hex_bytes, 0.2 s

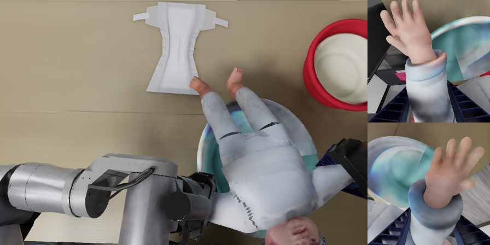R 321 677 -20, -20 97 -10, 64 5 -77, 62. L 54 670 -86, 32 94 -12, 25 4 97, 60. Camera 970, -1 99 14, 100 1 0

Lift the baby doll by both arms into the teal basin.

8BB8B38AD7758157F0C9675E7FA92D8757C37A0D18
